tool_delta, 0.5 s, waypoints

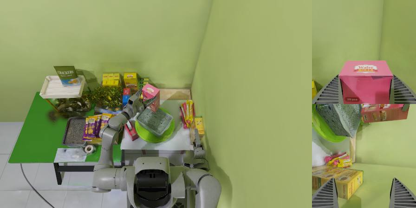R 225 1113 420, 0 34 94, -2 -94 34, 119. L -73 1016 691, 53 26 81, 84 0 -55, 105. Camera 1422, -2 86 51, 100 2 0

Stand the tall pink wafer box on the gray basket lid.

L486543483497500501460
